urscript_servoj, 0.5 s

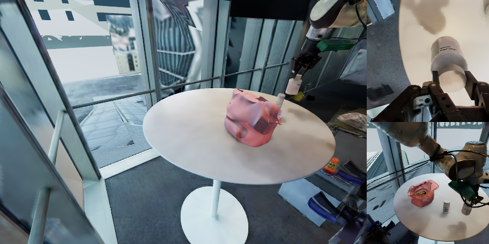R joints -18 26 -10 -106 6 143 -8, 621 -314 187, 19 -8 -98, 37 93 0, 39. Camera 270 570 382, 74 -44 -51, -52 -85 -4
servoj([-0.3144, 0.4496, -0.1703, -1.8430, 0.1018, 2.4877, -0.1449])
rq_move(143)

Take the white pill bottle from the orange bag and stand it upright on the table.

servoj([-0.3309, 0.6332, -0.1595, -1.7842, 0.1371, 2.6486, -0.1590])
rq_move(255)
